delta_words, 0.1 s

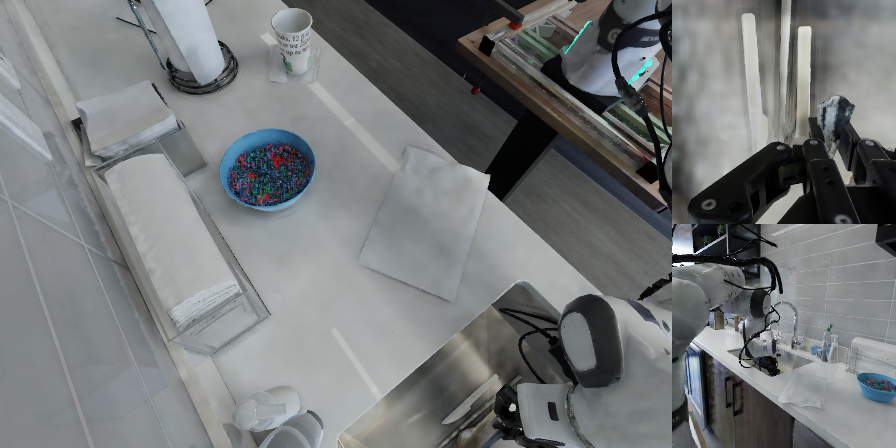R 294 693 -58, -18 98 -13, 58 0 -82, 17. Camera 739, 0 90 45, 100 0 0

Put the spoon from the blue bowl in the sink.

R left 2 down 11 near 5 tipnear 1 ccw 1 tipleft 1 close 17
